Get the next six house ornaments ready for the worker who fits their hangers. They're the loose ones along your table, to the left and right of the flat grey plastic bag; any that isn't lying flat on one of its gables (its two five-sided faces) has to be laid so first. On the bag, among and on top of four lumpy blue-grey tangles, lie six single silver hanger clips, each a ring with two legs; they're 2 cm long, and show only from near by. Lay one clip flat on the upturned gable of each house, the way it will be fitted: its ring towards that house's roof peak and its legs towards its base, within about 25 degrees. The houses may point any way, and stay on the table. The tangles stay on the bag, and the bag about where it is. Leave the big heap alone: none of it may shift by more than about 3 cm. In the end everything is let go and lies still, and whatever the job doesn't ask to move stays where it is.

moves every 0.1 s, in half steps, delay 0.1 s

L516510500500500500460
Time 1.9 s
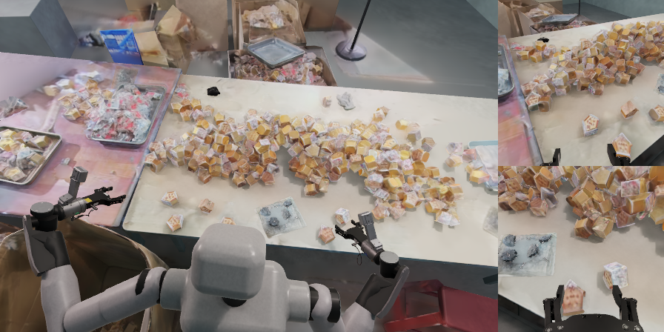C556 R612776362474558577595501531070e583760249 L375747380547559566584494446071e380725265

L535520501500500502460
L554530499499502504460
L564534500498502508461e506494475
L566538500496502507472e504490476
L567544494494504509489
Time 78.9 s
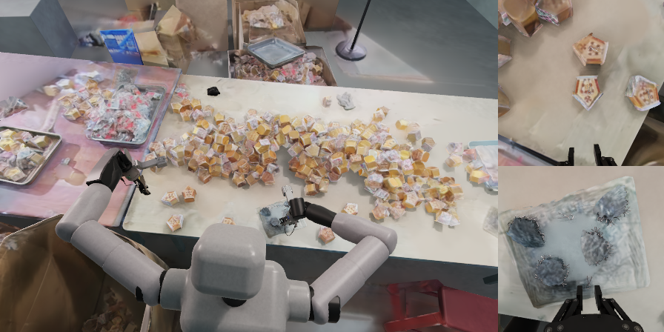C556 R556813375498599512600501510017e609708320 L389786403511599504540500408029e384692323

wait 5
R500506502500506500500
R500510502500508500500
R496510499500508500500
R496510499500506500500
R496510501500506500500
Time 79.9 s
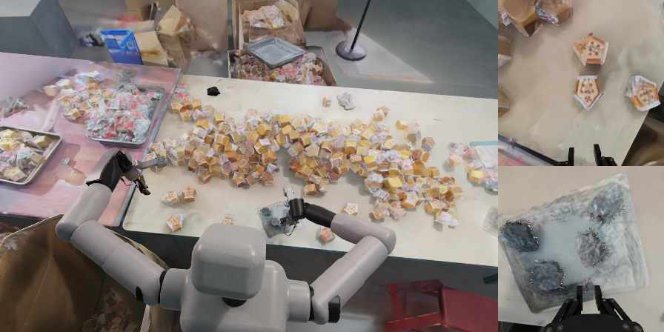C556 R556814375500599513600500505017e608709320 L389786403511599504540500408029e384692323

R496510501500506500500e499522496
R496508501e502524492
R497512497
R500512498
R498510500
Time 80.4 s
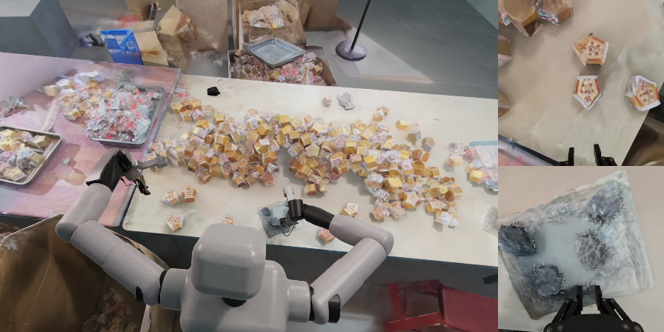C556 R556817375500599513600499502017e608712320 L389786403511599504540500408029e384692323

R496510499
R496510499
R496508499e500518494
R496504499e501518494
R499504498
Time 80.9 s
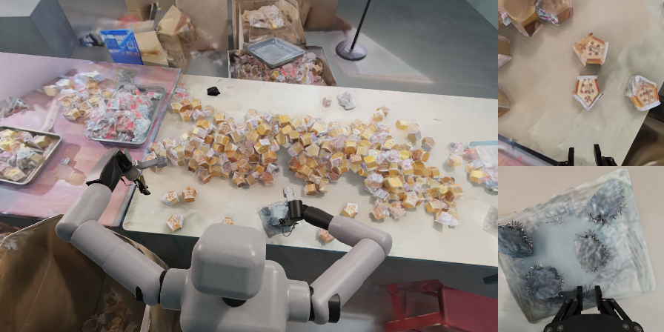C556 R556818376500599513600499502017e608714320 L389786403511599504540500408029e384692323

R499504496
R499504496
R499504496
R499502498
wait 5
R499502498498500501483
R499502498498500501483
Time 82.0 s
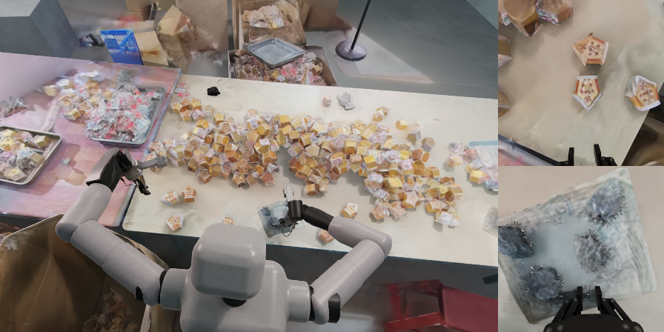C556 R556819376500599513600500502013e608715319 L389786403511599504540500408029e384692323

R500500500500500500492
R501498502502500500495
R501498502502500500495
R501498502500500500495
hold
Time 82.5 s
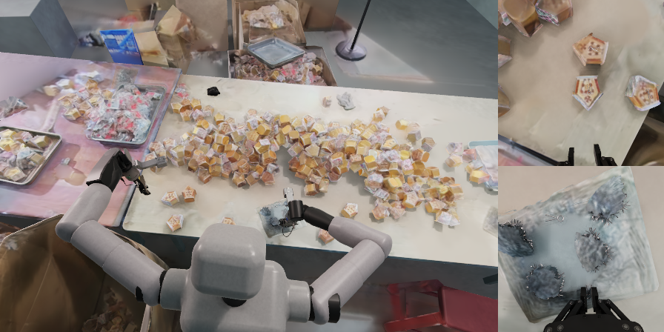C556 R556819375499599512600500502006e608715319 L389786403511599504540500408029e384692323

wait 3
R494488500
R487478501500498498495
R481472503502494500495
R486480507
R484484506502494500495
R476484504500490500495e496512501
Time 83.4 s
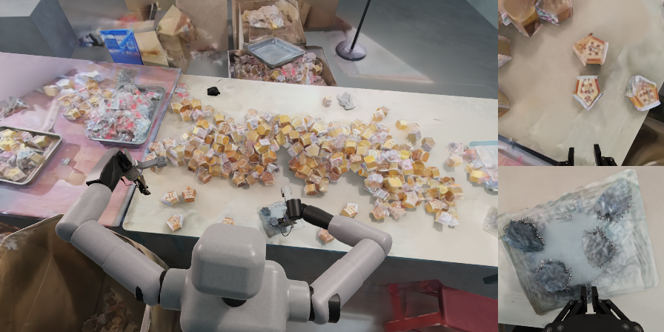C556 R554815375500599512600499505006e608714320 L389786403511599504540500408029e384692323

R468480504500486502495e493514504
R467484502500486502495
R471486501500486500495
R468484502502486500495
R468484504502486500495
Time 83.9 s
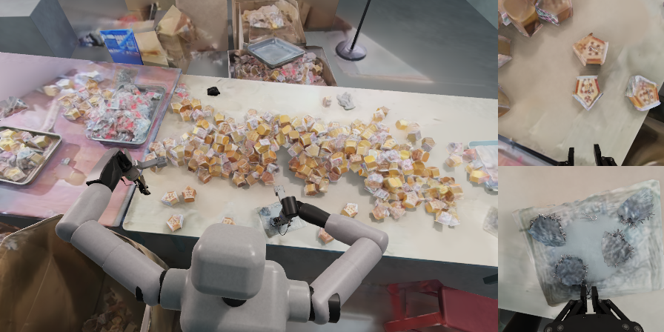C556 R547812375499599511599499517006e606716322 L389786403511599504540500408029e384692323

R468486504500486500495
R467486506500486500495e487512509
R469486507502488500494e488514507
R467490502501488502495
R467492500500486502494
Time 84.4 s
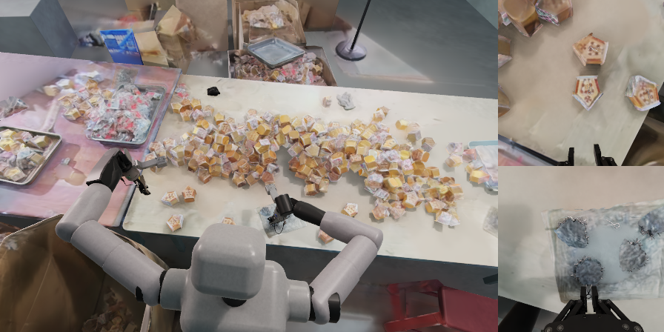C556 R540809375498599510596499528006e603717324 L389786403511599504540500408029e384692323

R465490501500486502494
R467488506502486500494
R467488506502488500494
R468488504500488500494
R466490504500486502494
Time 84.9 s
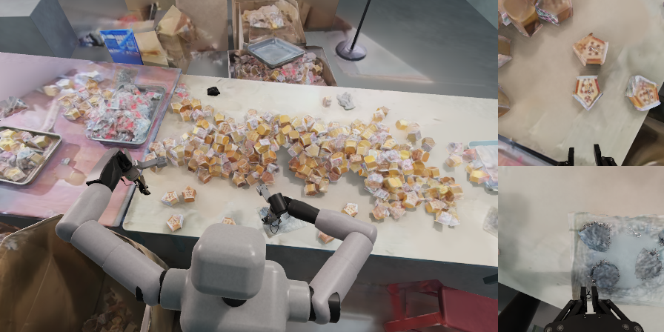C556 R532807375497600509592499539006e599717328 L389786403511599504540500408029e384692323

R466490504501486502494
R468490504502486500494
R468490504500486500494
R466490504500488500494
R468492504502488500494
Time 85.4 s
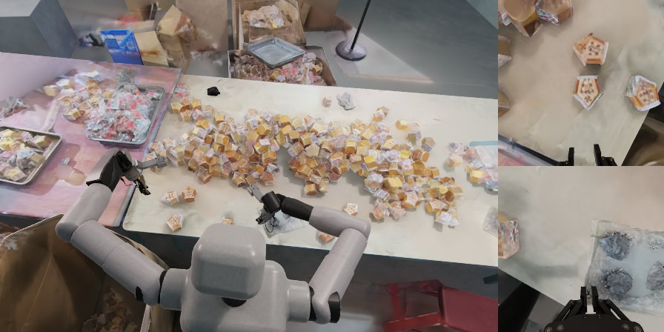C556 R526806375496600508587500549006e595716331 L389786403511599504540500408029e384692323

R466492504501486502494
R466492504501486502494e479482519
R468492504502488500494e476476521
R471490507502486499494
R468492504500486500494
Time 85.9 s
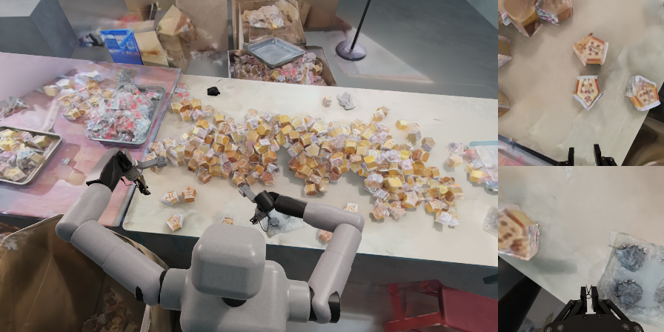C556 R519805375494600508581500559006e590714335 L389786403511599504540500408029e384692323

R466492504500486502494
R466492504501486502494
R466492504501488502494e472472520
R467494502500488500494e470464521
R471492509502486499494
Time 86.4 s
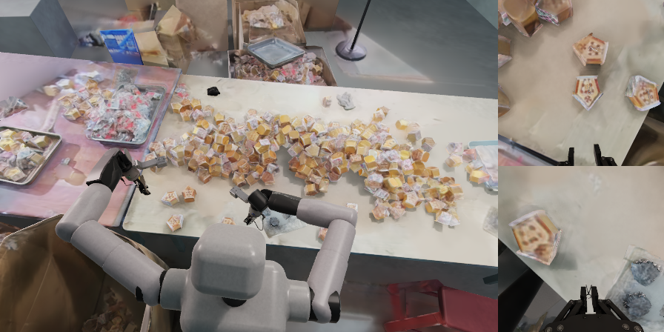C556 R510804374493600506573501569006e584712339 L389786403511599504540500408029e384692323

R468494504502486500494
R467494502502486500494
R467494502501486502494e469470517
R465496499500488502494e466462518
R473494508502486499494
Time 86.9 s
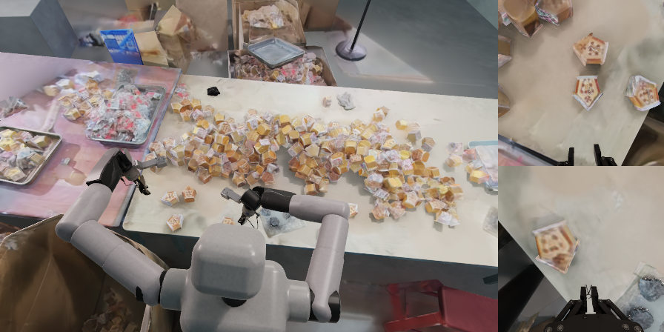C556 R503804374491599505565502576006e577708342 L389786403511599504540500408029e384692323

R467496506504486501494
R468496502502486500494
R467498500500488502494e462470511
R465498499500488502494e460464512
R473496508504486499494
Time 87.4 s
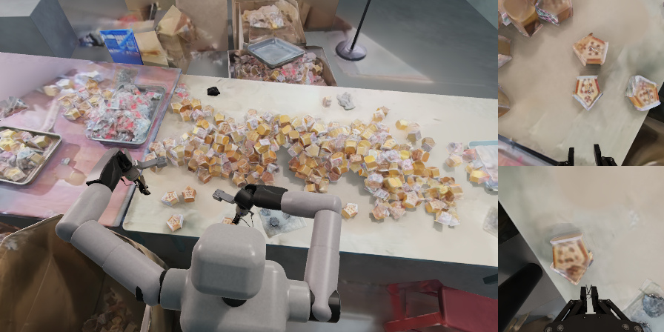C556 R496804374490599504555502583006e570704345 L389786403511599504540500408029e384692323

R474498506502488500494
R475500502500490500494
R477500502502492500494e470480505
R478500498501492502494e472478505
R483496504502492500494
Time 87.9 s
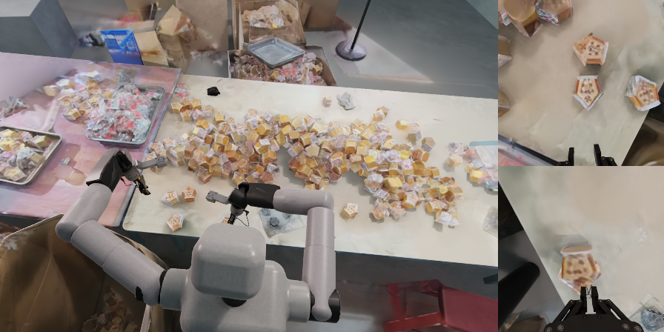C556 R490804374490599505547501588006e563701346 L389786403511599504540500408029e384692323

R484500504502492500494
R485504502500492500494
R487504501
R488504499500496500494
R488506497500494500494
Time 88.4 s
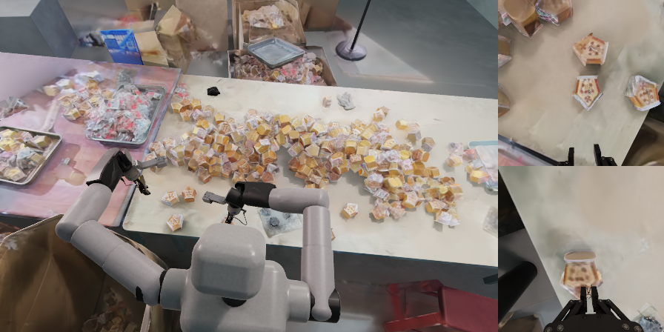C556 R487805375490599505543500590006e559699347 L389786403511599504540500408029e384692323

R488506497500494502494
R488506499500494502494
R488504499e485494500
R488504499502496500494
R489502501502494500494
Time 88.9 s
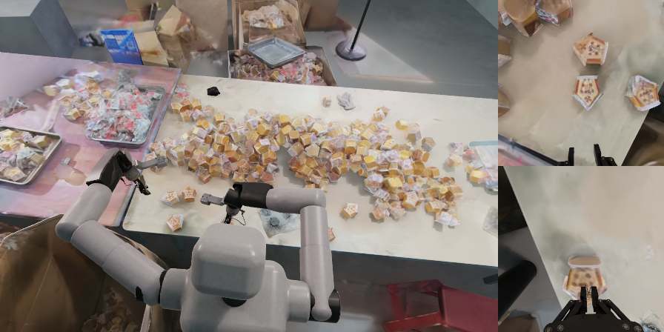C556 R485806375489599504538500592006e556700347 L389786403511599504540500408029e384692323

R489502501
R487502503501496502494
R487504501500494502494
R490504498
R492502498
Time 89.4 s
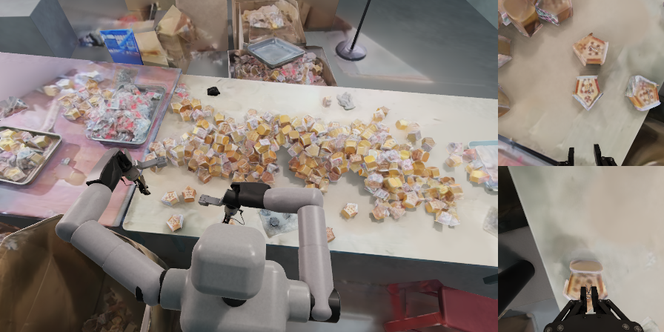C556 R483807375489599504535500594006e554699347 L389786403511599504540500408029e384692323

R494500499
R496500499
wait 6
R498500500502500500514
R500500500502500500511
R500500498500500500509
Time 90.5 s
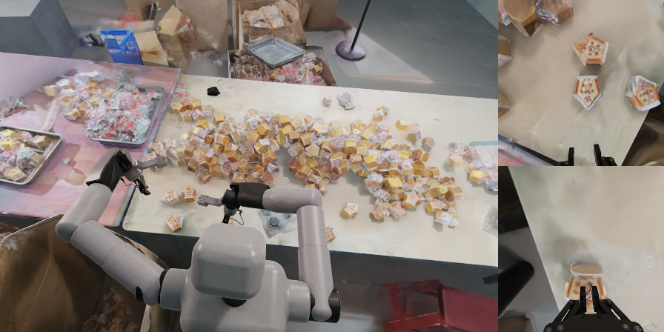C556 R483807375488599505534500594012e554699347 L389786403511599504540500408029e384692323

hold
hold
hold
R508490502
R515482506500496498500
R520474511
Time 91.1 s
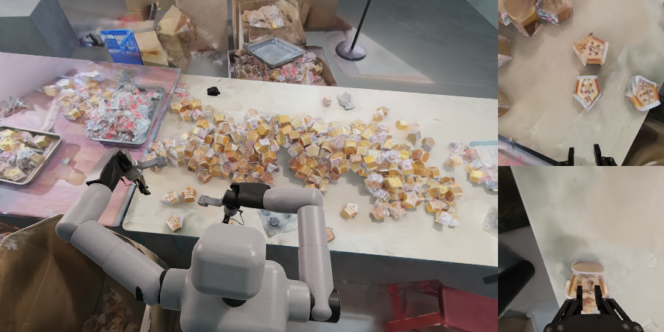C556 R483807375489599504534500594017e554699347 L389786403511599504540500408029e384692323

R517478513
R522484512500496498500
R526490513500494498500
R529490516500494498500
R529490516
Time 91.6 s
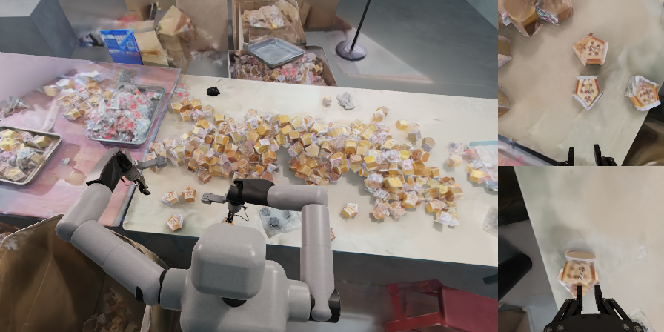C556 R489803377490599503530500596017e558694346 L389786403511599504540500408029e384692323

R529490516502496499500
R529492516502494499500
R528494513500494498500
R529496516500494498500
R531496516502494499500e519498497
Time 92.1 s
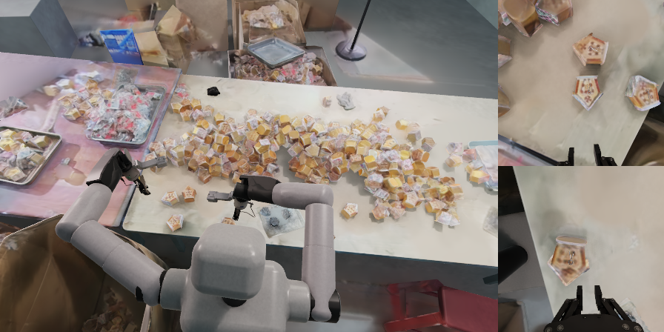C556 R495802379490600502525500597017e560691346 L389786403511599504540500408029e384692323

R531494518502496499500e521500497
R526498511500496498500
R526500511500494498500
R530498514500494498500
R531498516500494498500
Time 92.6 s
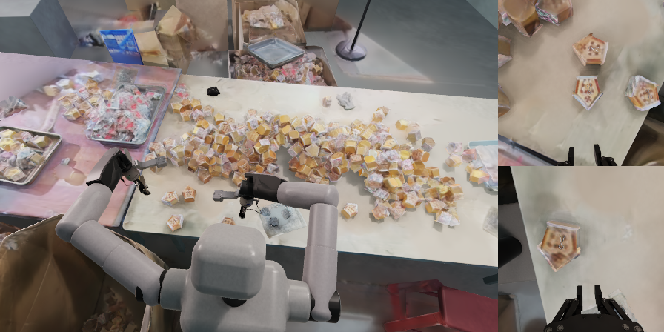C556 R502801382492600503520499598017e564690345 L389786403511599504540500408029e384692323

R531498518e521506497
R531498518500496498500e523510498
R528502511498496500500
R526502511500494500500
R530502514500494498500
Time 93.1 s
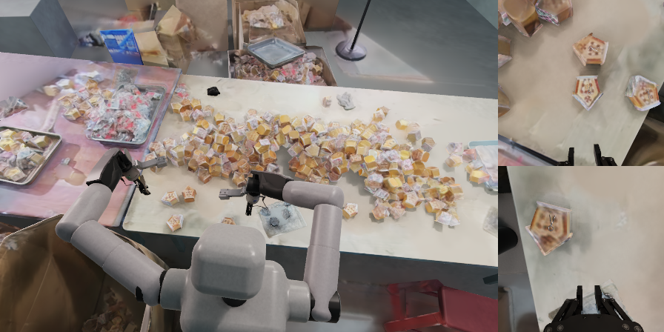C556 R509801385493600502515499599017e568691345 L389786403511599504540500408029e384692323

R529500516
R529500516502496499500e519510497
R531500516502494499500e524512496
R527504509498494500500
R526504511
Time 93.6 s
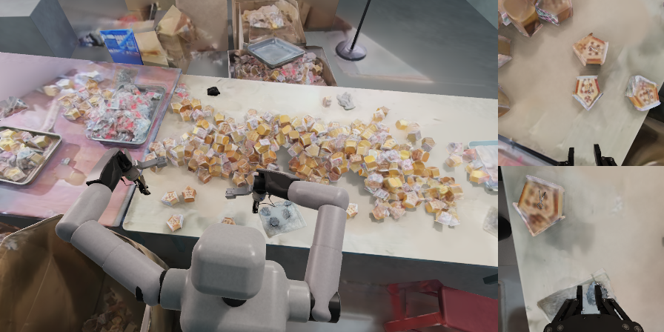C556 R516802388494600502510498599017e571691344 L389786403511599504540500408029e384692323

R530504514500496498500
R530504514500494498500
R530502514500494498500e517512496
R531502516500494498500e519514497
R526506511500496500500
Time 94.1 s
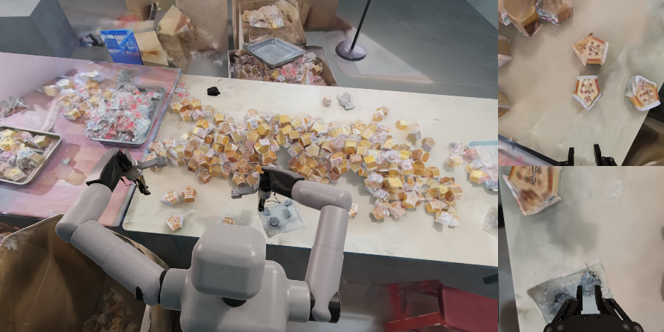C556 R523803392496600501504499600017e573692344 L389786403511599504540500408029e384692323

R526506511500496498500
R529508509499496498500
R530508512500494498500
R530508514500494498500e517518496
R530508512499494498500e517520496
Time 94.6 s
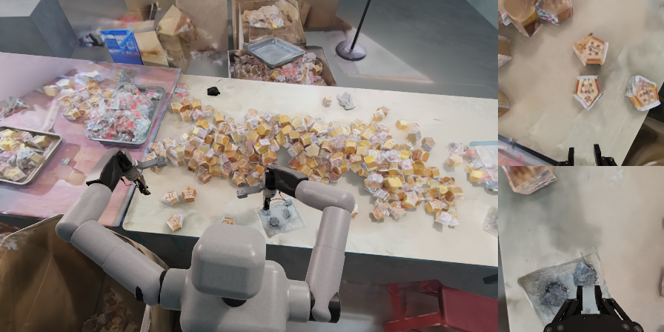C556 R530804394498600502498498600017e576693343 L389786403511599504540500408029e384692323

R525510508
R525510508500496500500
R526510511500494498500
R527510509
R523510508499496498500
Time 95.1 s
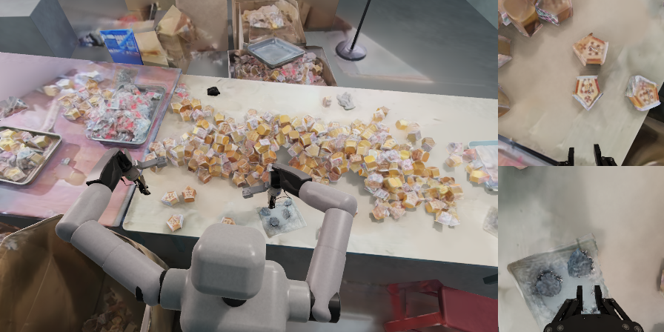C556 R536806397498600501495499600017e578696342 L389786403511599504540500408029e384692323

R521510507e509518496
R517508506500496498500e511520497
R512508503
R510508502500498500500
R509510504500496500500
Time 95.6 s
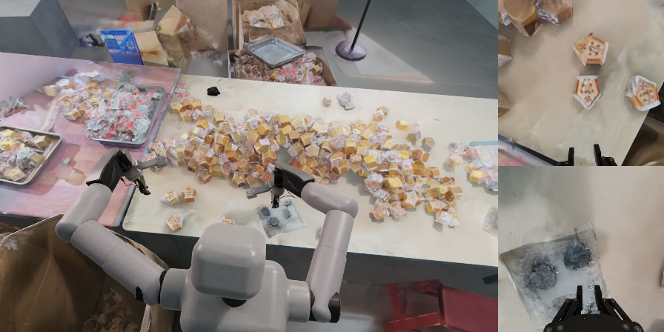C556 R540808398499600501492499600017e579699342 L389786403511599504540500408029e384692323

R510510502
R510510502
R508508502498498500500
R508510502
R508510502500496498500
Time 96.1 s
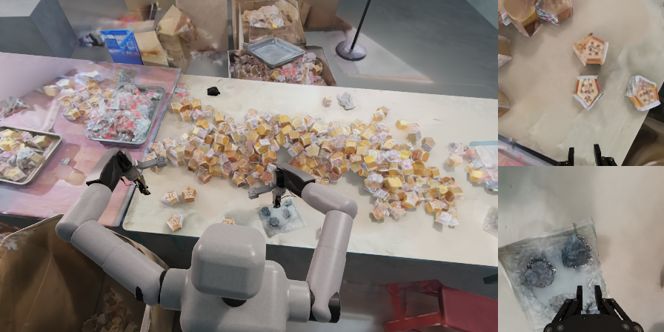C556 R542810399499600500490500600017e579700342 L389786403511599504540500408029e384692323

R508508502
R506508501e505514497
R505508503e505516497
R504510499498498500500
R508508502
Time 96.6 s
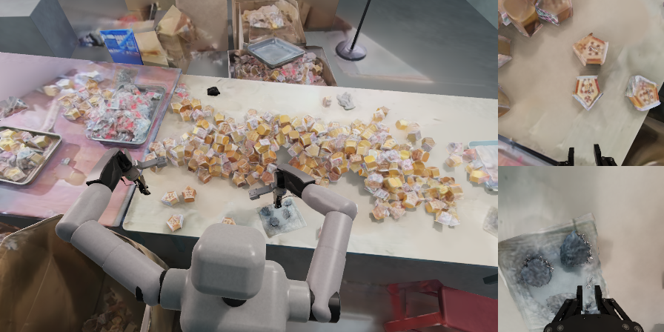C556 R543812400500600500488500599017e579702342 L389786403511599504540500408029e384692323

R506508501
R506508501
R504504501
hold
hold
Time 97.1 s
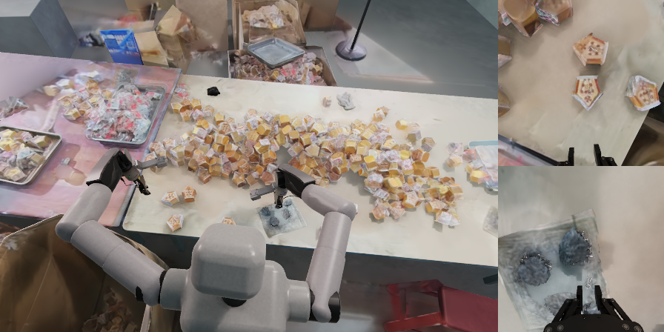C556 R544813400500600500488500599017e579704342 L389786403511599504540500408029e384692323

hold
R500506500500504500500
R500510502500510500500
R498512501500514500500
R498510501500514500500
R498510501500512500500
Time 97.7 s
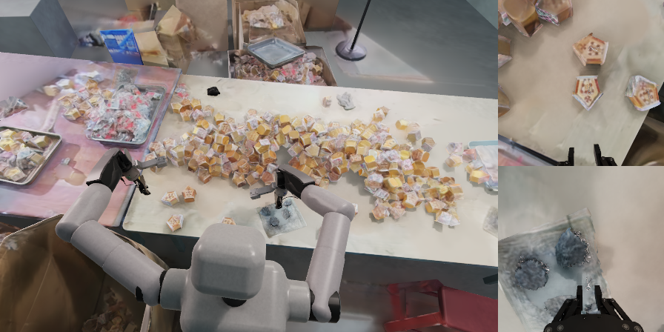C556 R544815400500600500494500600017e578705342 L389786403511599504540500408029e384692323

R498510501500508500500
R498510501
R498510501
R498510501501502502500
R498510500
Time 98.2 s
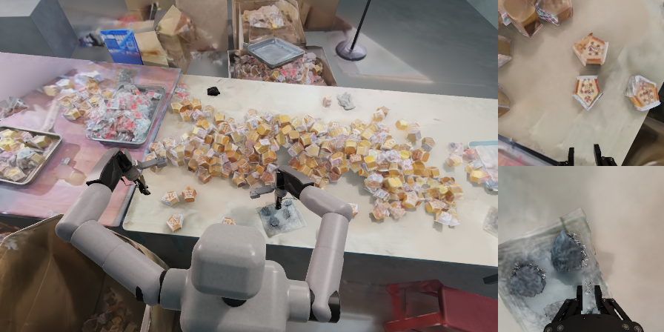C556 R544817401500600500499500600017e577707342 L389786403511599504540500408029e384692323

R500510500500502500500
R498510500
R498508500500502500500
R499506498
R499506498
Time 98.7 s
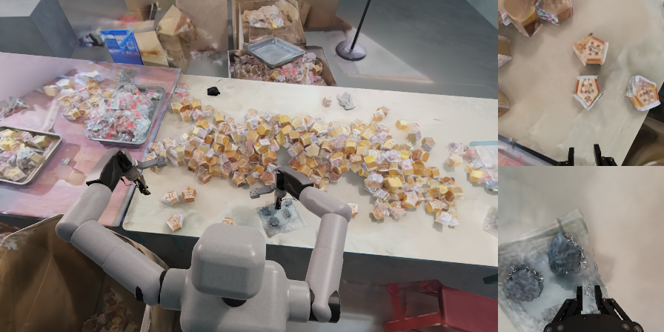C556 R544819401500600500501500600017e577708342 L389786403511599504540500408029e384692323

R499506498
R499506496
R499506496
R499506496
R499506496
R499506496
R499506496
R499506496
R499506496
R499506496
R499506496
R499506496500500500483
R499506496500500500483
R499504496498500500492
R500502498498500500495
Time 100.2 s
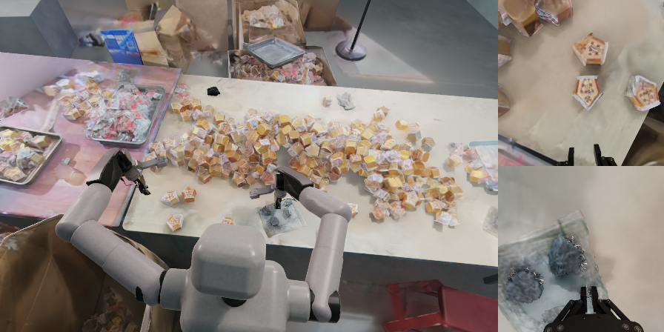C556 R544819401500600501501499600006e577708342 L389786403511599504540500408029e384692323

R500502498500500500495
R500502498500500500495
hold
hold
hold
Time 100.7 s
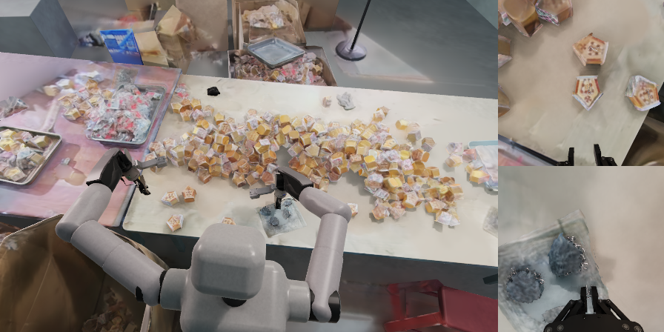C556 R544819401500600500501500600006e577708342 L389786403511599504540500408029e384692323

hold
R502496499
R504490499
R513482497
R522478502500498500495
R526476504502496500495
R526476504502494499495
R521478505
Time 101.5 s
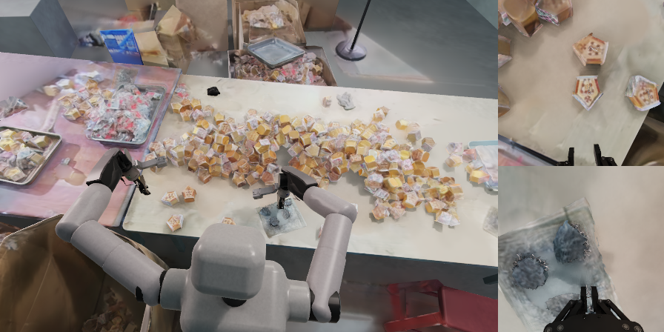C556 R549816400500600500498500600006e581705341 L389786403511599504540500408029e384692323

R523480506502496499495
R528482505502494499495
R530482503502494499495
R530482503502494500494
R528484503502494500494
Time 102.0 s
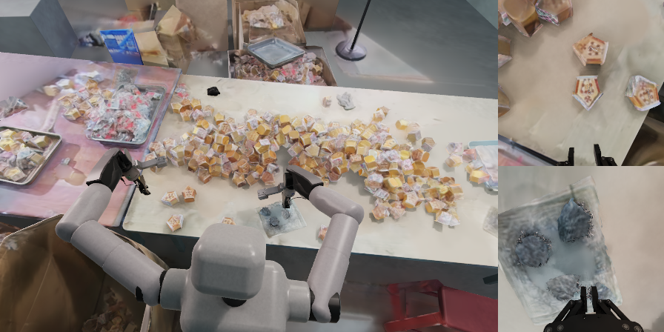C556 R554813399501600501494499600006e585702339 L389786403511599504540500408029e384692323

R530486503502496499495
R530486503502494499494
R530486503502494499494e524498486
R532486504502494499494e524500486
R525488500
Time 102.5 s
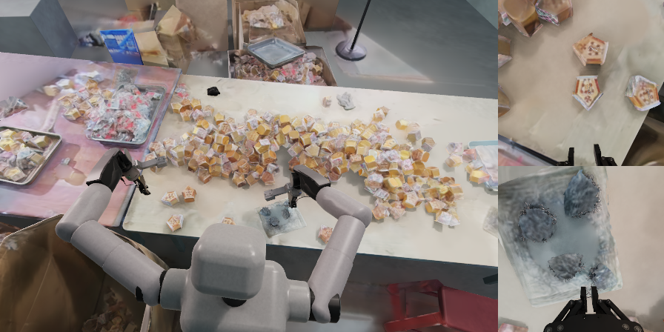C556 R562810400502600503488497599006e590700337 L389786403511599504540500408029e384692323

R527490499500496500494
R530486503502494499494
R532486504502494499494
R530488503502494499494
R530488503
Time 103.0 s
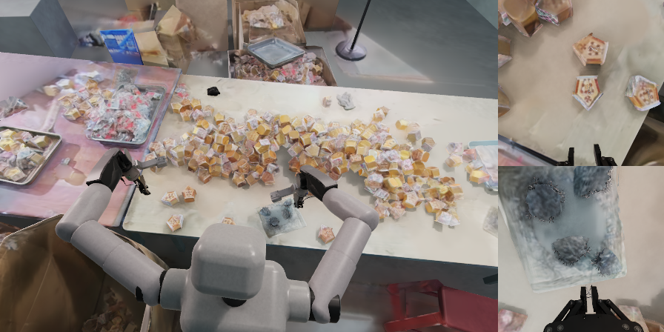C556 R569809399502600503484497599006e594699334 L389786403511599504540500408029e384692323

R531488502502494499494
R532488504502494499494e520502485
R532488504502494499494e520504485
R529492501502496500494
R529492499500496500494
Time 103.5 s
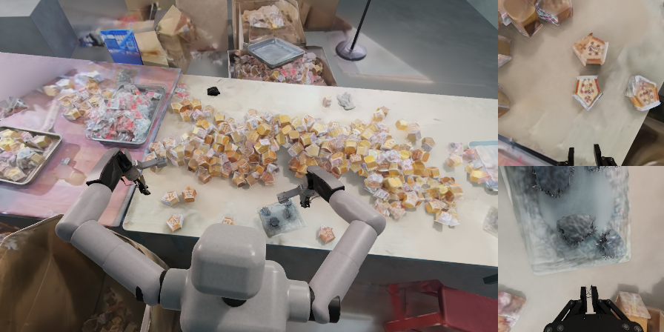C556 R576807399503600505479496598006e598699331 L389786403511599504540500408029e384692323

R529490501500494498494
R532488504502494499494
R532490504502494499494
R532490504
R532490504502496499494
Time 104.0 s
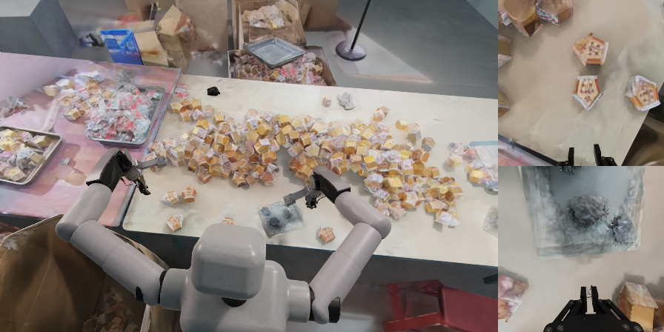C556 R584807397503600505473496596006e601698329 L389786403511599504540500408029e384692323

R534490504502494499494
R534490504502494499494
R532490506503496497494e516504485
R532490504503496497494e516506485
R527492501502496500494
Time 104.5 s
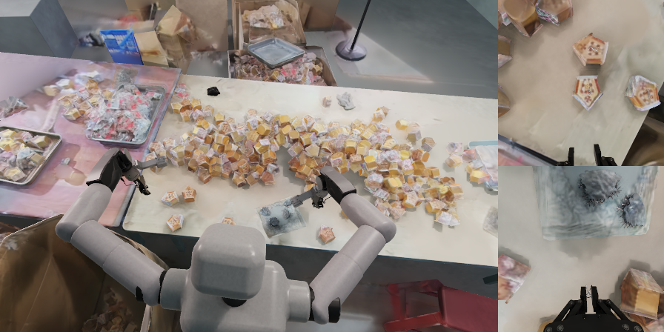C556 R591805398505600507468495595006e604698326 L389786403511599504540500408029e384692323

R531494500502494500494
R532492502502494499494
R534492503
R534490504502496499494
R534490504502494499494
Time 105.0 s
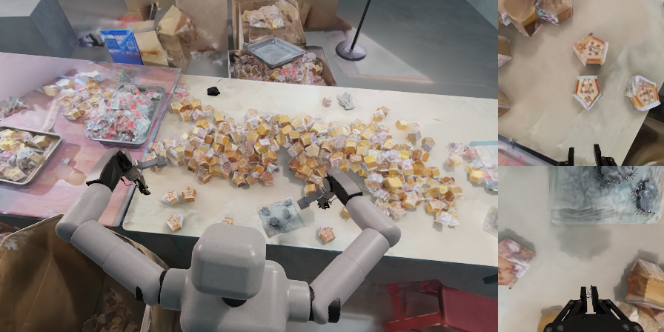C556 R598805397505600507463495593006e607698323 L389786403511599504540500408029e384692323

R534490504502494499494
R534492504503496497494
R534492504503496497494
R532492504500494498494
R532492504500494498494
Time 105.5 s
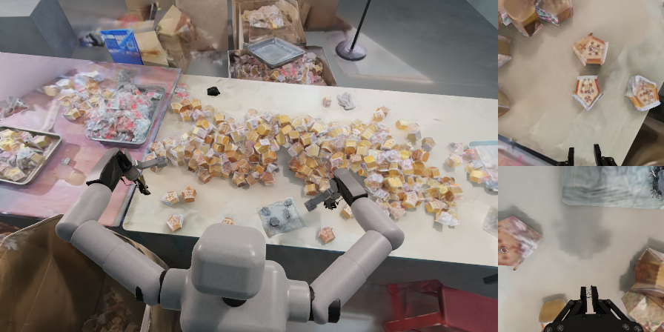C556 R606804396506599508458495591006e608698322 L389786403511599504540500408029e384692323

R534492504e509506490
R534494503502496499494e511508488
R533496500502496499494
R531496500502494499494
R531496502
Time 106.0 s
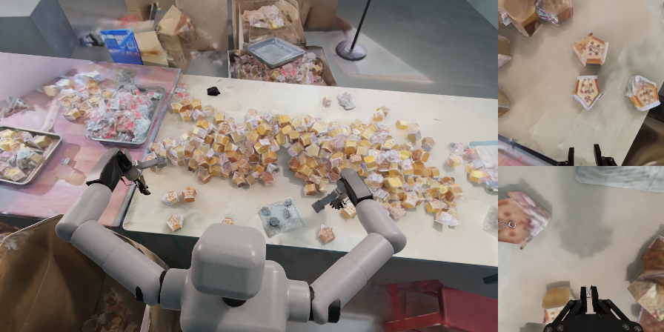C556 R612803396507599510454494589006e610699320 L389786403511599504540500408029e384692323

R533496500500496498494
R535498501501494496494
R535498501501494496494
R533498498500496498494
R533498500502496499494
